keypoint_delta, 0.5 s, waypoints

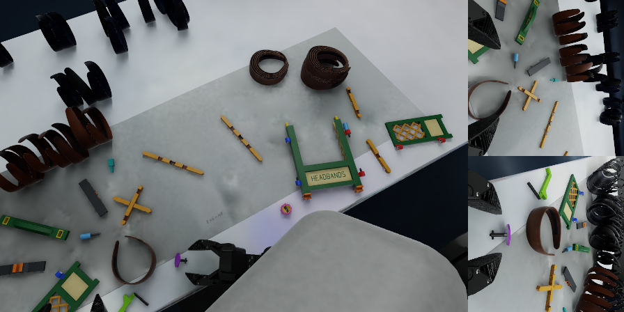R -124 832 24, -87 48 5, 6 0 100, 57. L -328 647 -49, -14 59 80, 98 0 18, 92. Camera 872, 0 93 38, 100 0 0

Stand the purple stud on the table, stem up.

R467521504500500505499500496
